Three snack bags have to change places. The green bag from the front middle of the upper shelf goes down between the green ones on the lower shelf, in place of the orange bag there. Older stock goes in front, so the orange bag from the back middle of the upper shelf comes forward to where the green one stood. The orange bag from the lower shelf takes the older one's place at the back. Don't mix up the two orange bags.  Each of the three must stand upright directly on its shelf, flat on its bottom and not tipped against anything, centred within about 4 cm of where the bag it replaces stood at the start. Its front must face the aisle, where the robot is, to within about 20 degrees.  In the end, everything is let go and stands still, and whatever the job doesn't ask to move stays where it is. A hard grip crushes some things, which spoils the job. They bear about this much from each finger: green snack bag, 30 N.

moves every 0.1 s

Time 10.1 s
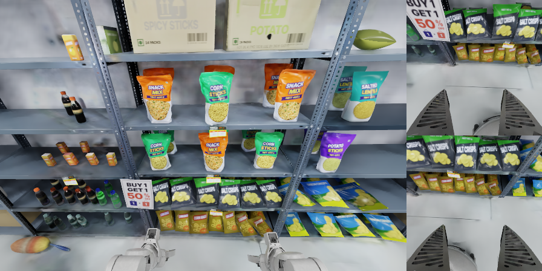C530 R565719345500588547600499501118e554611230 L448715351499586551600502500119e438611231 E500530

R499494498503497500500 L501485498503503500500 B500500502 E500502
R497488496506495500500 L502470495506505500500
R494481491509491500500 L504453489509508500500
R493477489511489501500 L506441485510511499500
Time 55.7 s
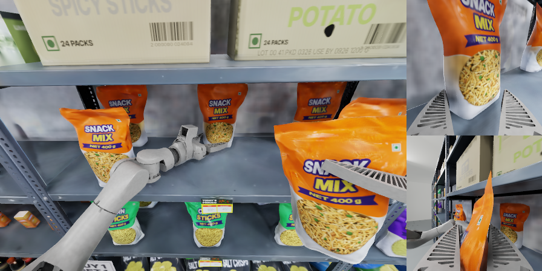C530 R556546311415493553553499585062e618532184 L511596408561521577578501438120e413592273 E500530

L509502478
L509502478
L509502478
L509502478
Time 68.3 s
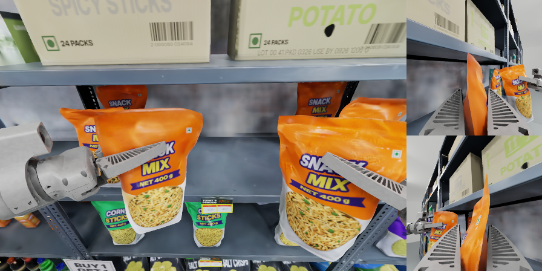C530 R556544312424474560561506579059e599565178 L476544324584492554554500416054e407586202 E500530

hold
R494500509
R489500518501501500500
R480499531501502501500
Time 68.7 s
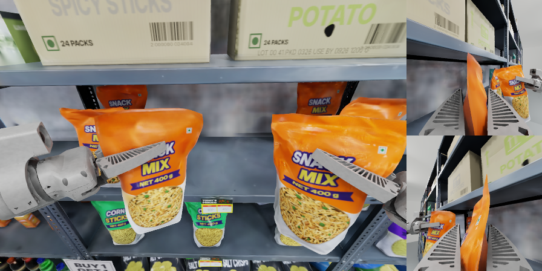C530 R554545315425474560561506579059e600567180 L476544324584492554554500416054e407586202 E500530

R474498540500502501500
R471496543500502500500
R470496543
R470496542501501500500
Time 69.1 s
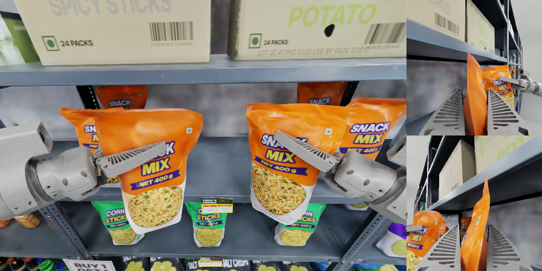C530 R542545334428474564564508576059e609576195 L476544324584492554554500416054e407586202 E500530

R471497543501502500500
R472496543502502499500
R473495544502502499500
R476494545
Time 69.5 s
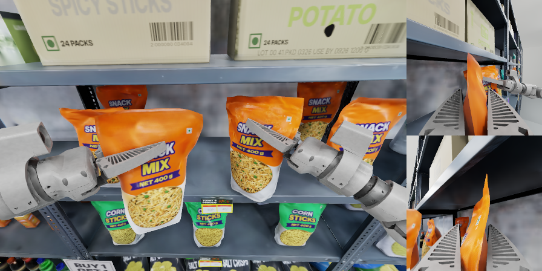C530 R531545352430473566567508574059e615583214 L476544324584492554554500416054e407586202 E500530

R477494546502501499500
R481493545
R484491543502502499500
R487490543
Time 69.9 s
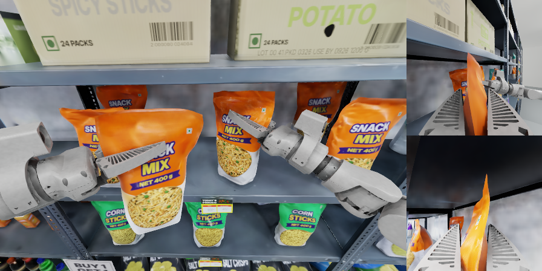C530 R522546369431474567568508573059e617587235 L476544324584492554554500416054e407586202 E500530

R488490543
R490489545
R491489546
R492488546
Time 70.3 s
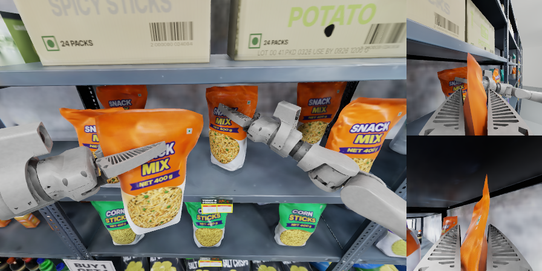C530 R517546386431474567568508573059e612591254 L476544324584492554554500416054e407586202 E500530

R491489545
R490489544
R489490544
R490493540
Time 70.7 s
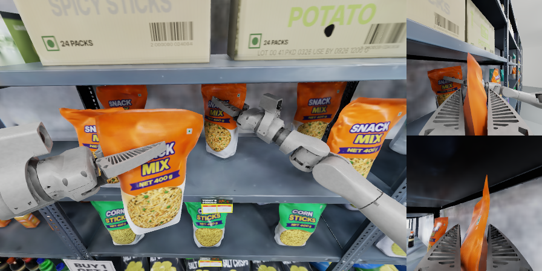C530 R512546403431474567568507573059e603594269 L476544324584492554554500416054e407586202 E500530

R491495535
R495501520
R498505507
R499510500
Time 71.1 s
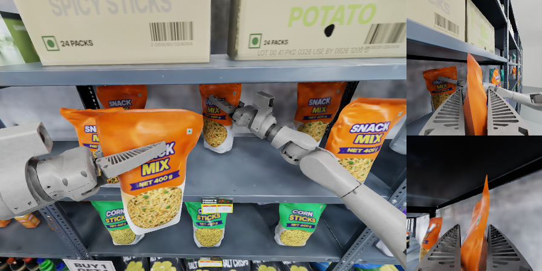C530 R510546410431473567568507573059e597594276 L476544324584492554554500416054e407586202 E500530

R500513500
R500512499
R500509499
R499505499
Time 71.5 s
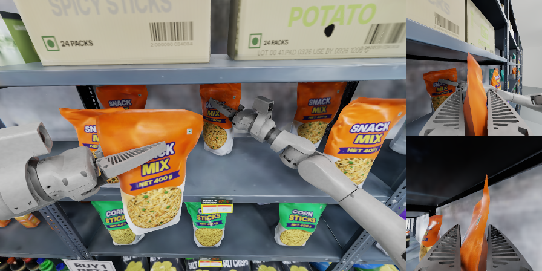C530 R510550410431473567568507573059e597595274 L476544324584492554554500416054e407586202 E500530

R499504500
R499504499
R498505499
R498505499
R499504499
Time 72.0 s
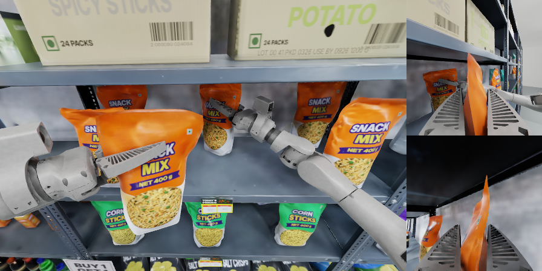C530 R511550410431472567568506573059e596596274 L476544324584492554554500416053e407586202 E500530

R499504500
R499504500
R499504500
R499504500
R499504500500500499514
R499504500
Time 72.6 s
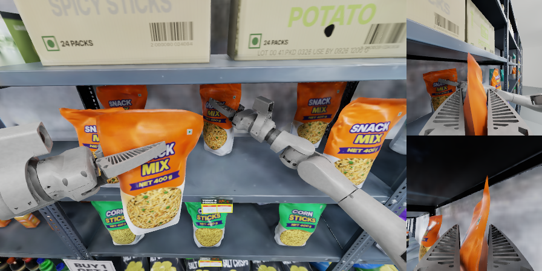C530 R511550410431472567569506573067e596596274 L476544324584492554554500416053e407586202 E500530

R498504500
R498503499499500500492
R498503499499500500491
R499503500499500500494
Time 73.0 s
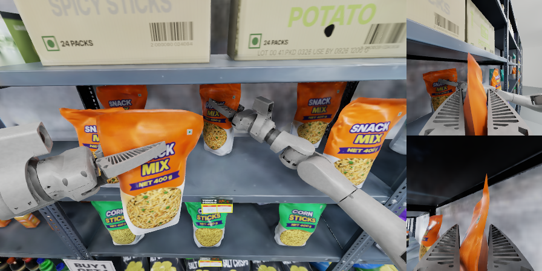C530 R510550410431472567569506573064e596596274 L476544324584492554554500416053e407586202 E500530

R499503500
R499503500
R499503500
R500503500499500500520
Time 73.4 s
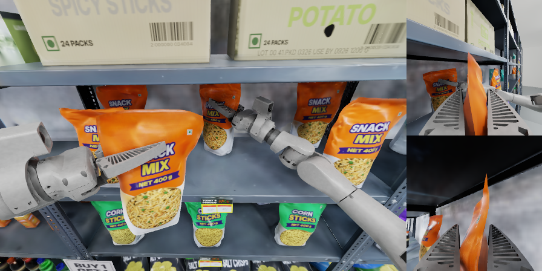C530 R510550410431472567569506573068e596596274 L476544324584492554554500416053e407586202 E500530

R500503500499500500520
R500502500499500500512
hold
hold
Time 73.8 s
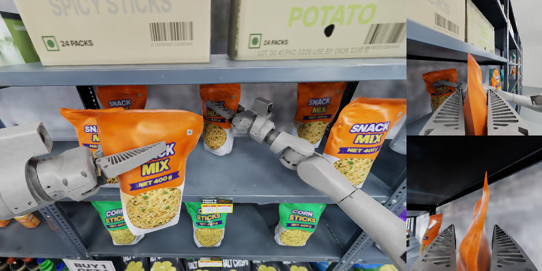C530 R510551410431473567568507573082e597596274 L476544324584492554554500416053e407586202 E500530

hold
hold
R508499492500500499524
R515500484500500499524
R525507474497502494520
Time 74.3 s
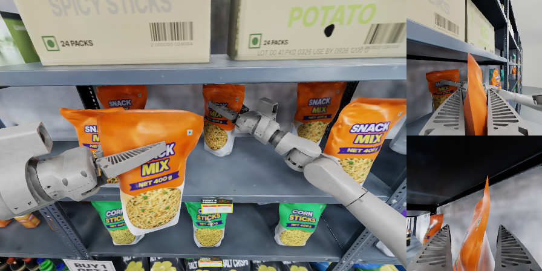C530 R515551406431475568569506572105e601594270 L476544324584492554554500416053e407586202 E500530

R530514467494503490510
R532520463492503487510
R530525463491502486507
R525535464491505487507
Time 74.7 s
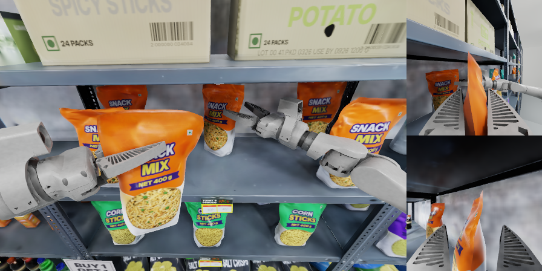C530 R527554395432489572573502569115e617586257 L476544324584492554554500416053e407586202 E500530

R520545465490508488505
R512557465488510491500
R506563467488512493500
R502540479493507496500
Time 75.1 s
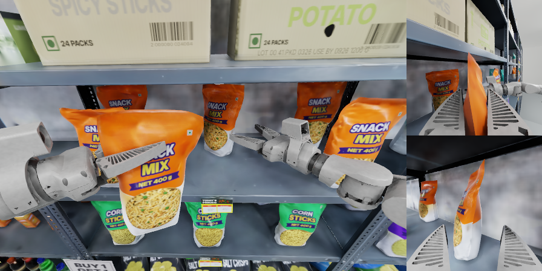C530 R534574382444510582583500556118e623580239 L476544324584492554554500416053e407586202 E500530

R500513491
R502499500
R501497500
R501496500
R501496501
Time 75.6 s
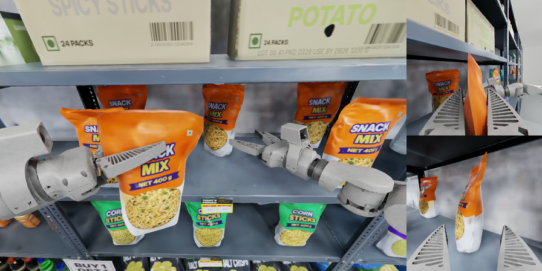C530 R534576381444511582583500556118e623580237 L476544324584492554554500416053e407586202 E500530

R501497501
R501498500
hold
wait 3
R496508504498501499500
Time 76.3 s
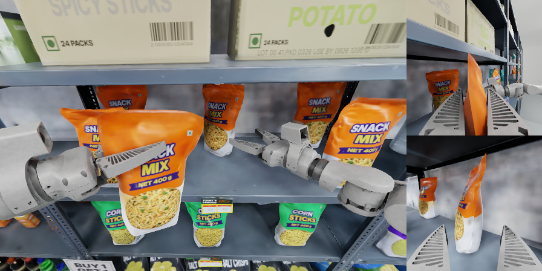C530 R534577381445511583583500555118e623580238 L476544324584492554554500416053e407586202 E500530

R493516508496503498500
R490525514494504496500
R487529517494504495500
R488524522496503496500
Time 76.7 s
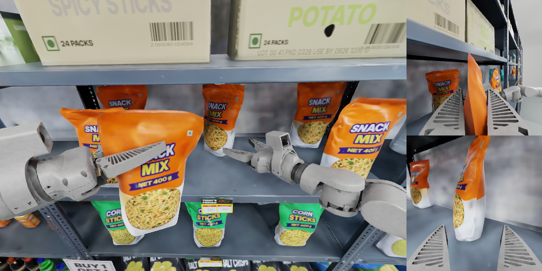C530 R529590385449522583586501552118e621583246 L476544324584492554554500416053e407586202 E500530

R490519524499502498500
R496514526
R499513526
R507506523
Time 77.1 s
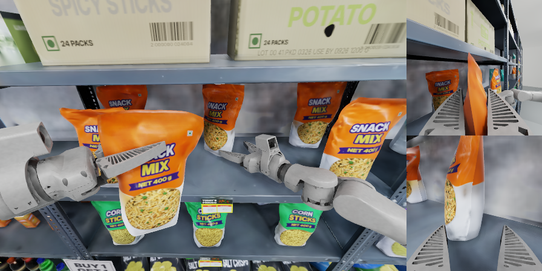C530 R527598395451523584586500550118e616588253 L476544324584492554554500416053e407586202 E500530

R514499520
R517496517
R519497515
R518498515
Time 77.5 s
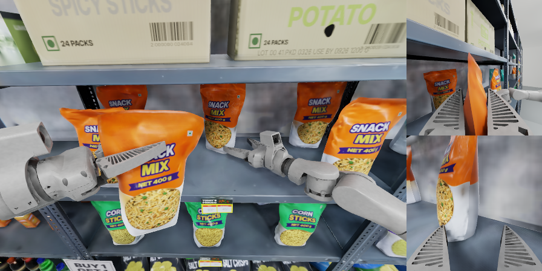C530 R533598401451523584586500551119e615588255 L476544324584492554554500416053e407586202 E500530

R516499516
R515498518
R513498518
R511499518
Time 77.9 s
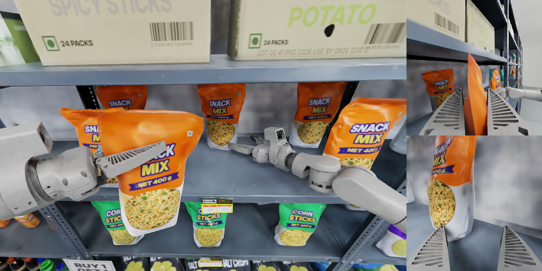C530 R538598408451522584586500550119e615588259 L476544324584492554554500416053e407586202 E500530

R509499519
R507499517
R505500514
R503500507
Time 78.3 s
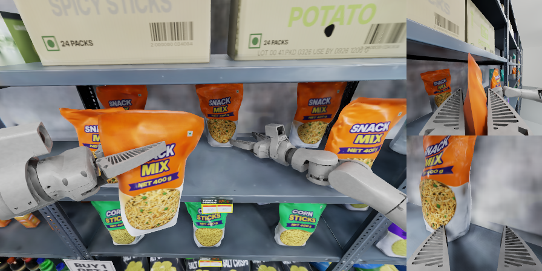C530 R541597414451522584586500550119e613588263 L476544324584492554554500416053e407586202 E500530

R501500502
R500499492
R500496484
R501495471
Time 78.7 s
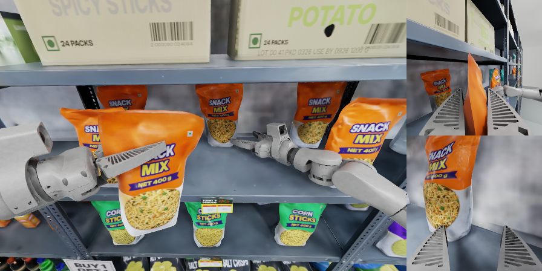C530 R541594410451521585587500550119e615587260 L476544324584492554554500416053e407586202 E500530

R501495461
R503495449500498500500
R505495442
R503500437499497501500
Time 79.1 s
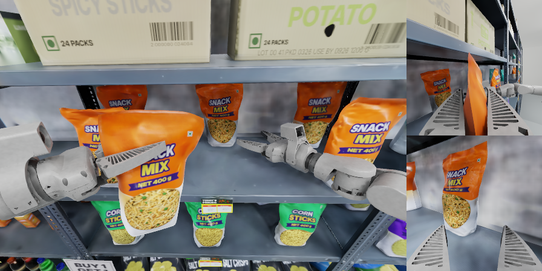C530 R545585393450518585586498551119e622580243 L476544324584492554554500416053e407586202 E500530

R502504436498496501500
R502507435497495501500
R504506436497496501500
R507505437497495502500
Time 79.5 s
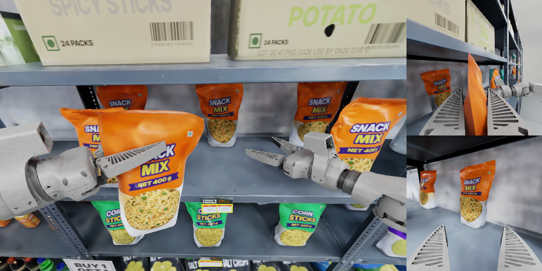C530 R548581369445516582583498556119e622576220 L476544324584492554554500416053e407586202 E500530

R509503437498494502500
R512501439499494502500
R512500440499494502500
R514499441499493501500
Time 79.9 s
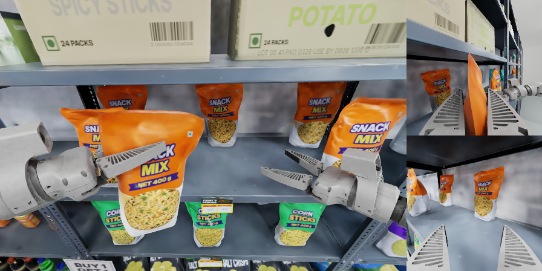C530 R551579348437515576577499564119e615572198 L476544324584492554554500416053e407586202 E500530

R514498441499492501500
R515498442500491501500
R516498443500492501500
R514499454500494501500
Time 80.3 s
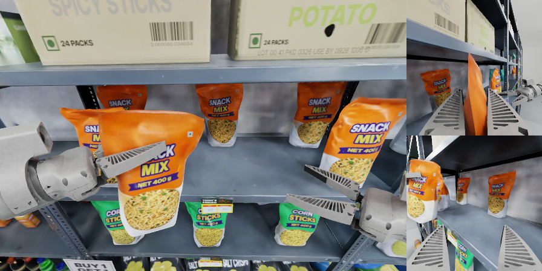C530 R557578323426514566567499575119e606564182 L476544324584492554554500416053e407586202 E500530

R511499464499495501500
R507498481
R503499494
hold
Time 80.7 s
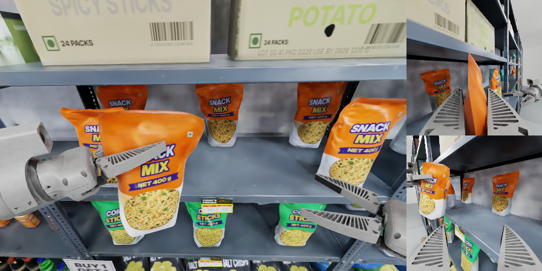C530 R560578316424515563564500577119e604561179 L476544324584492554554500416053e407586202 E500530

hold
R500498500
hold
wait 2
L507499506501502499500
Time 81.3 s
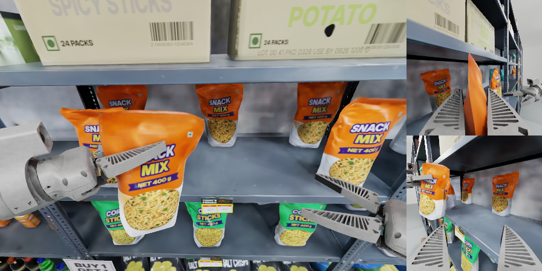C530 R560577316424514564564500577119e604561179 L476544324584492553554500416053e407587203 E500530

L515499511501503499500
L522497520502504498500
L529496525503506497500
L530495527503506497500
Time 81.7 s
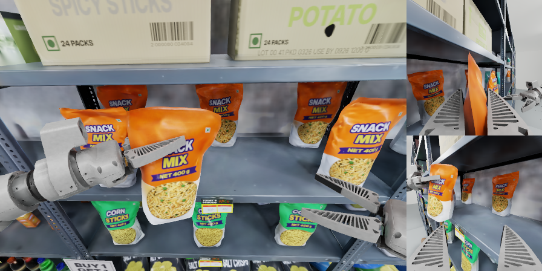C530 R560577316424514563564500577119e604561179 L487544332588488547547499412053e403589216 E500530

L530494527503506497500
L530493527503506497500
L530493528503506497500
L529492529503505497500
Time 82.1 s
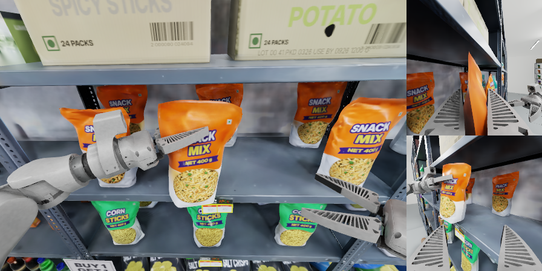C530 R560577316424514563564500577119e604561179 L499544341591484538539498408053e401592233 E500530

L529492529503505497500
L529493528503505496500
L528493527503505496500
L515497517503503498500
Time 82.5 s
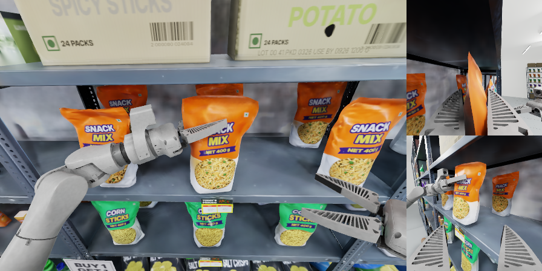C530 R560577316424514564564500577119e604561179 L512544353593478530531498405053e404594251 E500530

L503501507
L500507501
L501510499
L500509499
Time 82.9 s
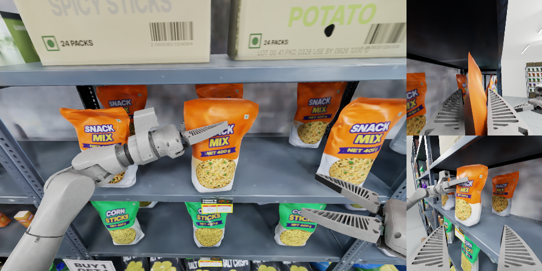C530 R560577316424514563564500577119e604561179 L512547354593478530530499405053e405594252 E500530

L500507499
L500503499
hold
hold
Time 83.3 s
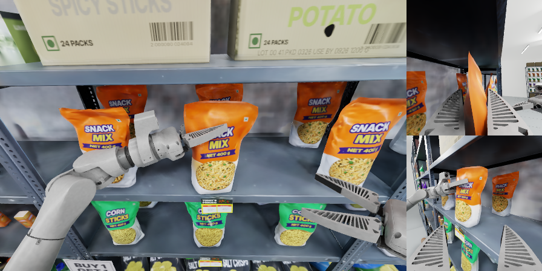C530 R560577316424514563564500577119e604561179 L512548354593478530530500405053e405595252 E500530

hold
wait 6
L500500500500500500514
L500500500500500500511
L501500500499500500507
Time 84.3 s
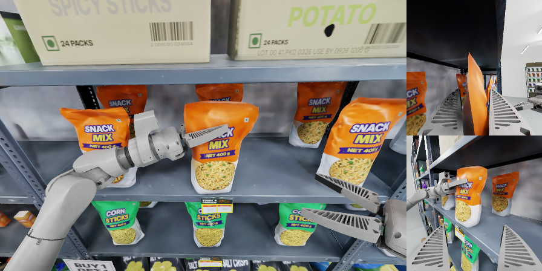C530 R560577316424514563564500577119e604561179 L512548354593477530530500405062e405595251 E500530

hold
hold
hold
L500501500500500500521
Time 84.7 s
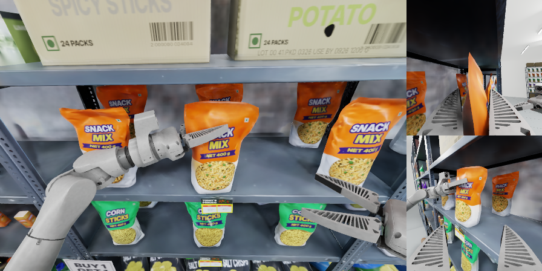C530 R560577316424514563564500577119e604561179 L512548353593477530530499405063e405595252 E500530

L500501500500500500521
L500500500500500500512
hold
hold
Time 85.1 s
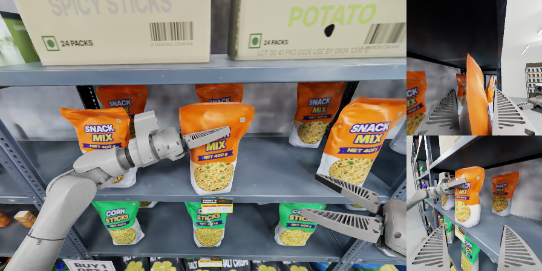C530 R560577316424514563564500577119e604561179 L512548354593477530530499405082e405595251 E500530

hold
hold
L490500497500500500523
L481500493500500500523
L469501488499498504522
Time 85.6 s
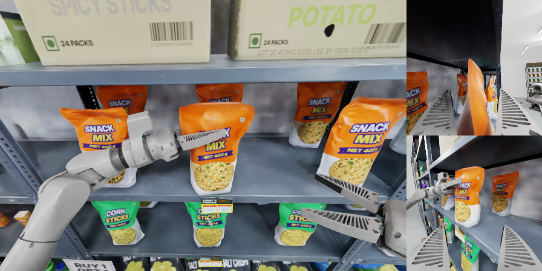C530 R560577316424514563564500577119e604561179 L506548352593478530531500405105e404594248 E500530

L463501482498497508511
L464504477497497509510
L466507475497497509506
L464510469498494506506
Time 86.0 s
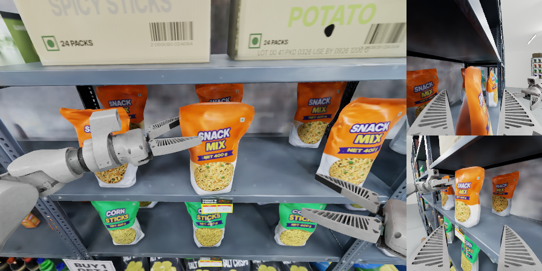C530 R560577316424514563564500577119e604561179 L491548344592489537537502407117e398588234 E500530

L463513463498492504500
L465517457497491501500
L467517456498490500500
L481512472498494499500
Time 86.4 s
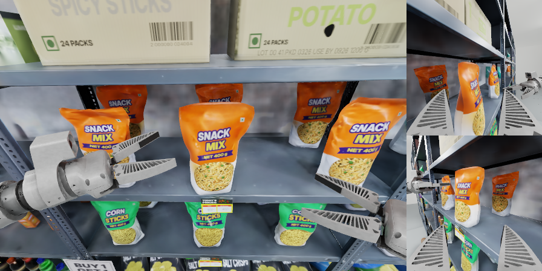C530 R560577316424514563564500577119e604561179 L477553329587492548549501413119e403586208 E500530

L494507490e505493479
L499501498e498495495
hold
L499498500
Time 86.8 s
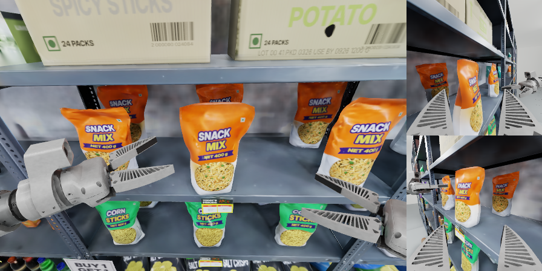C530 R560577316424514563564500577119e604561179 L477554328587492549549500413119e404585204 E500530

L499498500
hold
hold
hold
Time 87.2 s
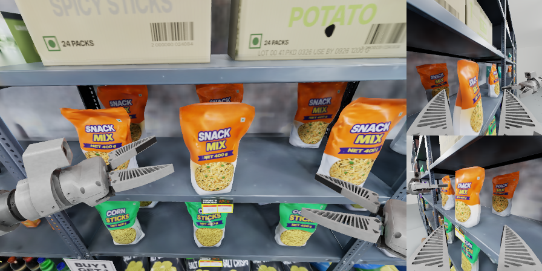C530 R560577316424514563564500577119e604561179 L476554328587492549549500413119e404585204 E500530

hold
hold
hold
hold
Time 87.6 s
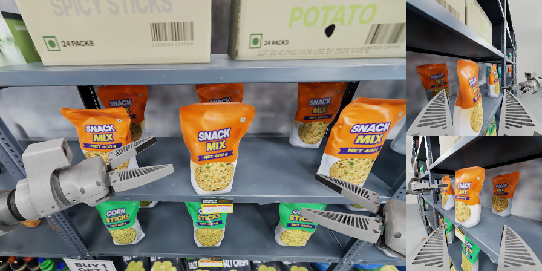C530 R560577316424514563564500577119e604561179 L476554328587492549549500413119e404585204 E500530

hold
hold
hold
hold
